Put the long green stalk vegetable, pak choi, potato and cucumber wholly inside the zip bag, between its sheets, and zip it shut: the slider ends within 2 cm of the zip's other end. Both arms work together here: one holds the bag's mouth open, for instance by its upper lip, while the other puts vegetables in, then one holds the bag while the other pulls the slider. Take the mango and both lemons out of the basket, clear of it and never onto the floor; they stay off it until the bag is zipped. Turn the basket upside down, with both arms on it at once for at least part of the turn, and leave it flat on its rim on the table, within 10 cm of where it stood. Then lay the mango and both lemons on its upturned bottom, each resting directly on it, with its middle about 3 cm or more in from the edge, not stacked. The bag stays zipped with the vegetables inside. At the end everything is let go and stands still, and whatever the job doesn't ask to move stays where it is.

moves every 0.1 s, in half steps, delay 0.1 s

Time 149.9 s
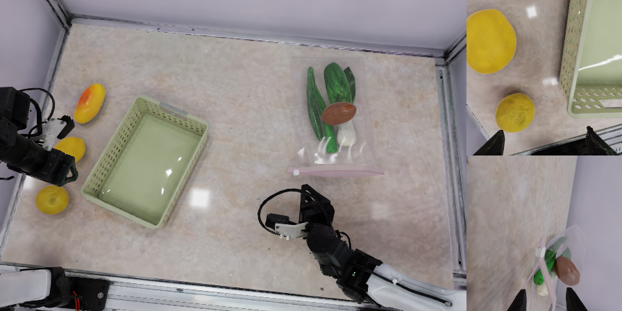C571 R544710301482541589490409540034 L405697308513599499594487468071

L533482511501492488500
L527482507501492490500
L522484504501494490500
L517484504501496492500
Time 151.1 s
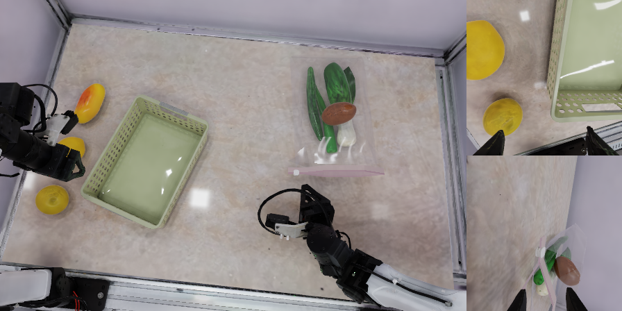C571 R544710301482541589490409540034 L409695309519598500594482471071

hold
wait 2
L527498509499494494495
L554494519499490486495
L579490529500486480492
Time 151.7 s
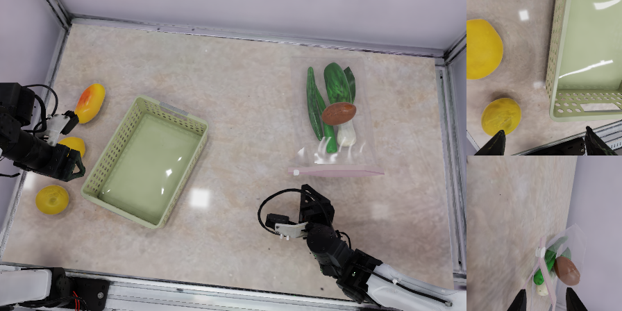C571 R544710301482541589490409540034 L411695309520598499594481472069

L590488534502482476493
L592488537503478474492
L592486541503478472493
L595486545503476472492
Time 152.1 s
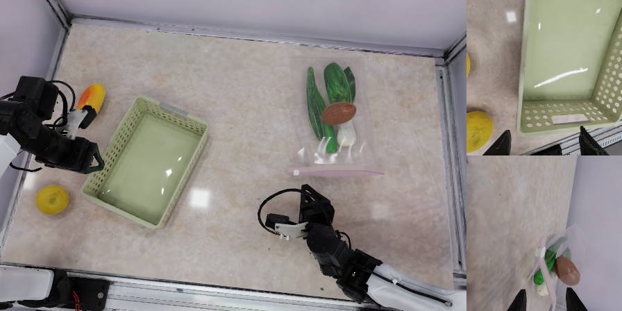C571 R544710301482541589490409540034 L423694312529596498593471478058

L595484547503476472493
L597484547505476471492
L597482549505476469493
L597480551505476469492
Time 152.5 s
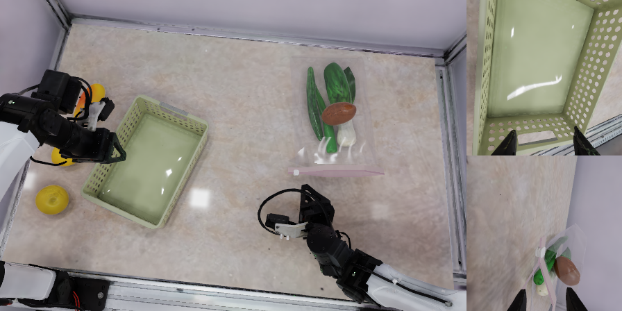C571 R544710301482541589490409540034 L437693316540592500591460487048

L598478553505478469493
L597478551507478469492
L599478549507478467494
L601478545507478467492
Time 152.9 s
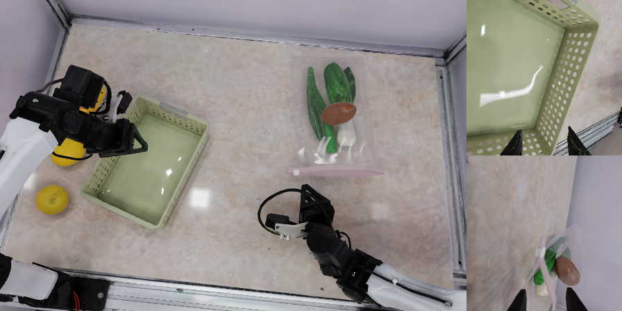C571 R544710301482541589490409540034 L450692321550586504587450495038

L603482542507478467494
L604488534505480469494
L605494526505480471500
L602502516503480474500
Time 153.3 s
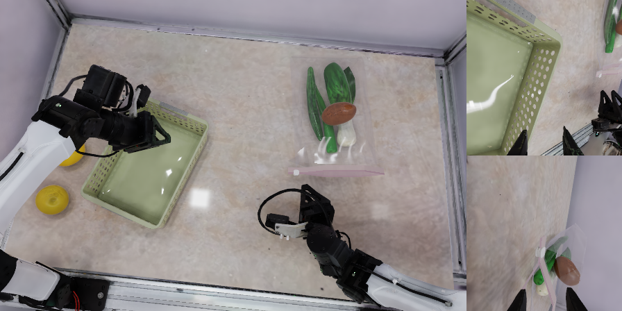C571 R544710301482541589490409540034 L465690324560579510580440502029

L599508509501480474500
L597510505504482476500
L595510503506482477500
L595510501508482479500
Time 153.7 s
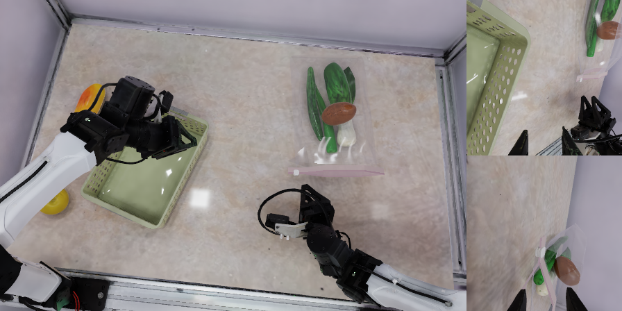C571 R544710301482541589490409540034 L479691322567573511573432508029

L591512501508480479500
L589512502508478481500
L587512502508478481500
L589510502510478481500
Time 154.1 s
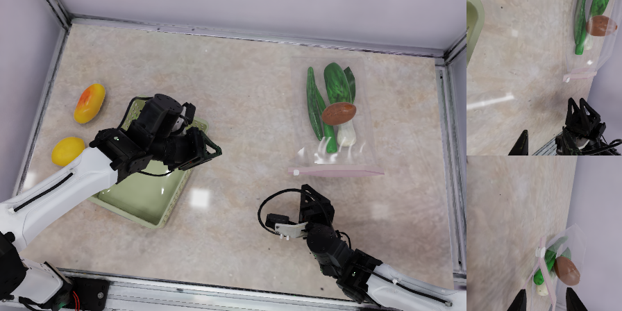C571 R544710301482541589490409540034 L493694317572568513567427512029

L589510502510478479500
L589510502510478479500
L587508502510478479500
L587504502510478479500
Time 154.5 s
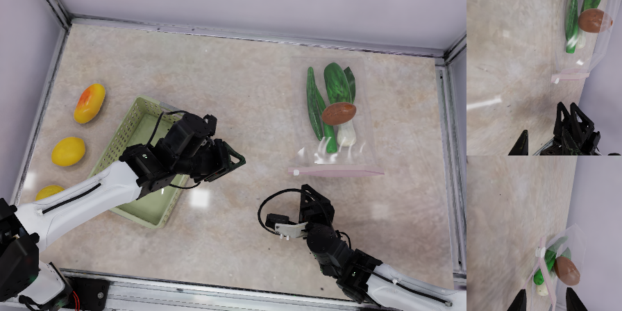C571 R544710301482541589490409540034 L507698313575564517562423515029

L586502500510478477500
L585508502510478477500
L583512504512478477500
L566522514512480479500
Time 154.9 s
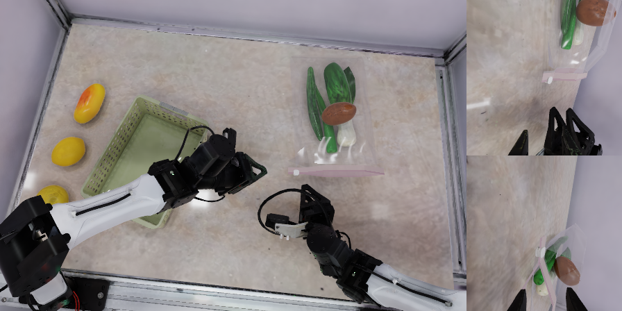C571 R544710301482541589490409540034 L519703308577560520557420519029

L548522521512482481500
L533514527514486483500
L521500528515488485500
L514500523513490487500
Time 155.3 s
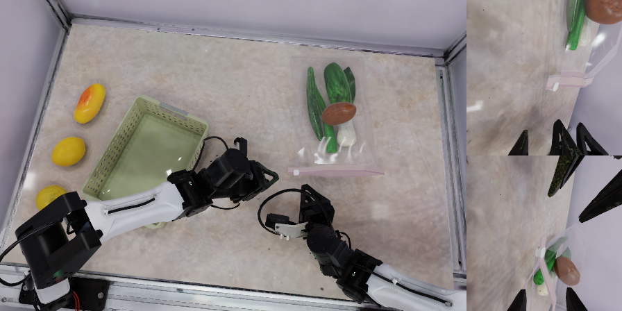C571 R544710301482541589490409540034 L526711308578558523554418521029

L512504517511492489500
L507512513511492491500
L505516512509494493500
L503514510509494493500
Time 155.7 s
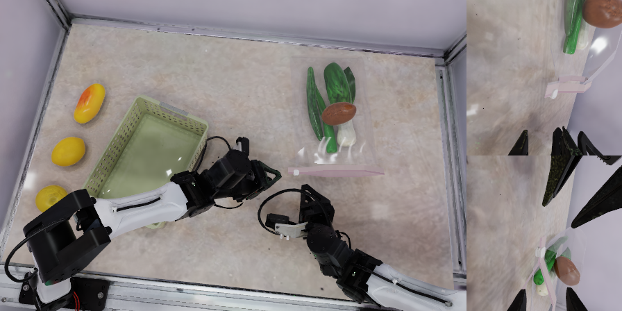C571 R544710301482541589490409540034 L528713309579555525552417521029

L505510512509494493500
L505510510509494493500
L503510510509494493500
L501506510509494493500
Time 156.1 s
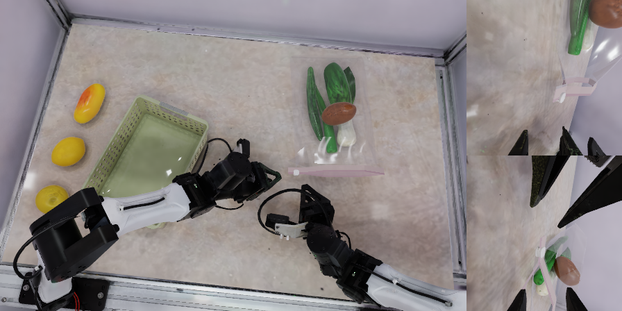C571 R544710301482541589490409540034 L528716309579555525551417521029

L501500510509494493500
L501494510509494493500
L499492510510494495500
L499494510508494495500
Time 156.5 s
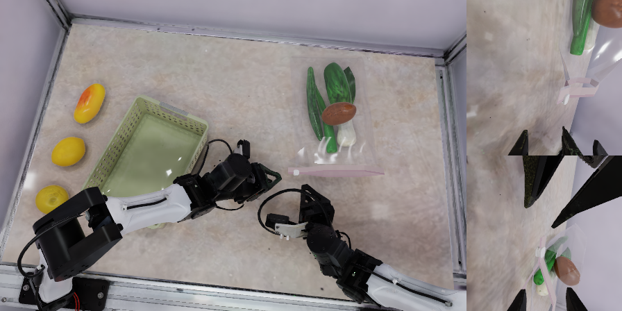C571 R544710301482541589490409540034 L528717309580555525551416520029

L499494510508494495500
L499494508508496495500
L501494506506496495500
L502492504504498496500
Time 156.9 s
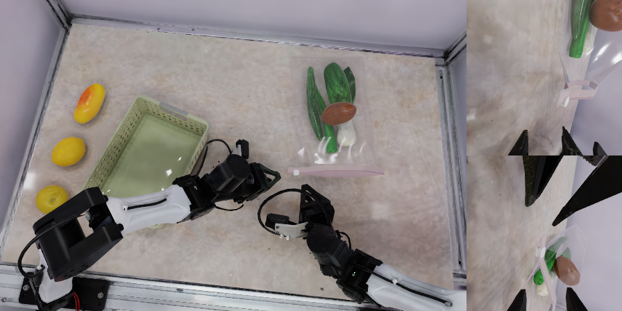C571 R544710301482541589490409540034 L528717310580554528550416520029

L502492502
L502496500
hold
hold
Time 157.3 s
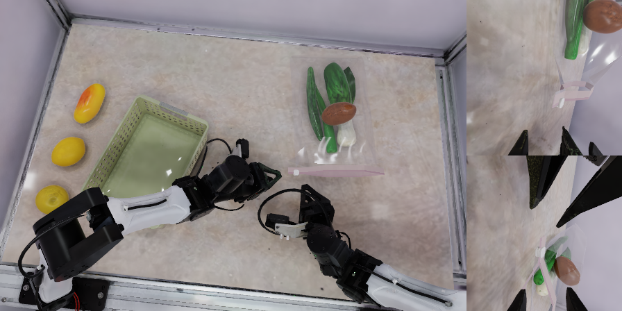C571 R544710301482541589490409540034 L528716310580552530548414519029

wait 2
R501506510500496500500 L515502511
R504512518500492500500 L528502521
R504516524500488500500 L539500528
R509524527500486496505 L541498528
R504530524499484494505 L532498523
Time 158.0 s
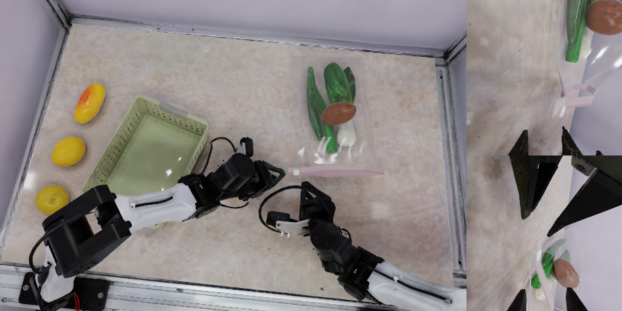C571 R545710304480540589491408539035 L532718312580552530548415519029

R500526522500482496500 L526500520
R498520516500484496500 L519504514
R497514510502488498500 L519502514
R496512502502490496500 L519500512
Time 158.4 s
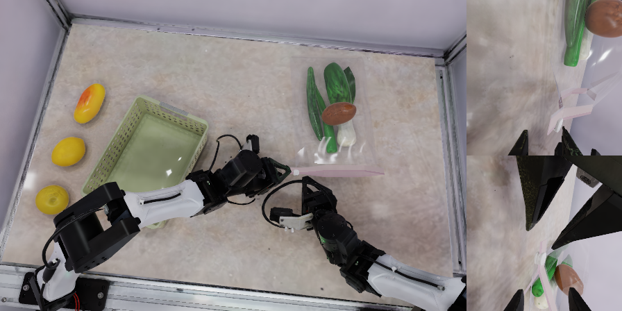C571 R545712307475541588489409539038 L535719314580552529548415519029

R500514500500494496500 L523498514
R502516500500496496500 L523498512
R504514502 L519498510
R504514500 L515496507500500500471
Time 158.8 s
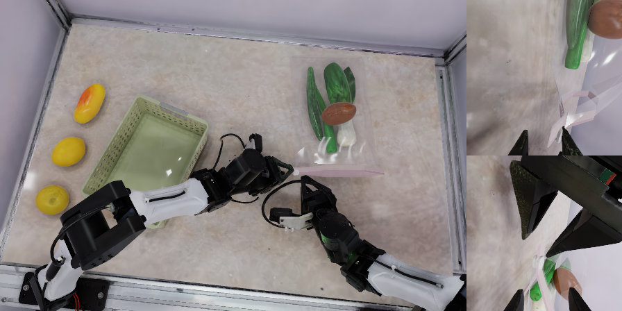C571 R545713307473540587488408538038 L537720315580552529548415519029

R504508500 L511492505500500500471
L508492503500500500484
L504500504
L502504502
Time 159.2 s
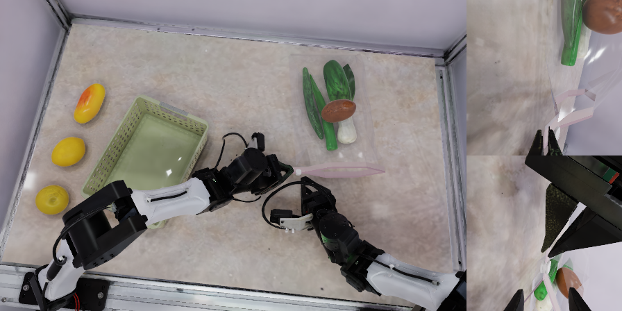C571 R545714307472541587486409538038 L539719316581550530546413519005

L500506502
L500506502
L498508500
L498508500
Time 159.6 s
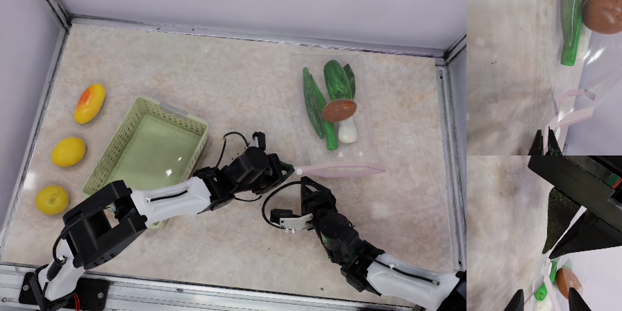C571 R545714307472541587486409538038 L539718316581551529547414519004

L496510498
L496508498
L496508498
L496510500
L496508498
L496508498
L496508498
L496508498
L496508498
L498508498
R498506518 L498508500
R495512531 L498508500
R492512539 L498506498
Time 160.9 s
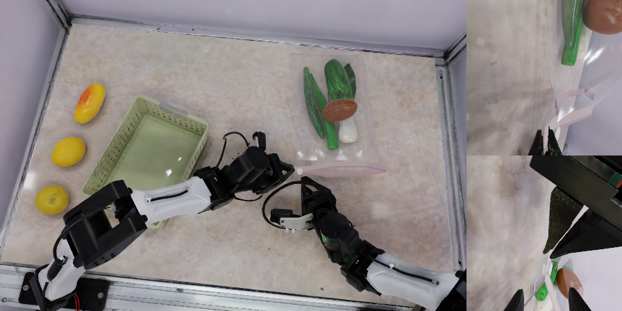C571 R546715307473542587486409539038 L539718316581551529547414519004

R480498540 L498504500
R470480539509494507500
R469476537509494507500
R473478529509494505500
